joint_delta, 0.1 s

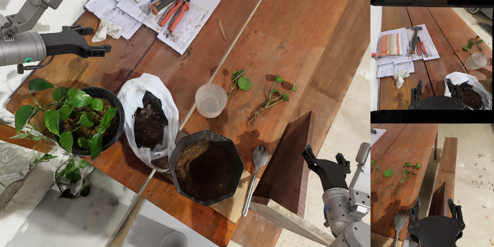R joints -8 21 0 -125 29 62 -10, 463 -239 124, 79 10 -60, 13 -99 1, 72. L joints 3 53 -28 -110 -32 66 -42, 465 388 246, 73 -31 -61, -37 -93 4, 64. Camera 218 43 751, 26 12 -96, 41 -91 0

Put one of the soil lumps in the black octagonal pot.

L520619608403073521928480
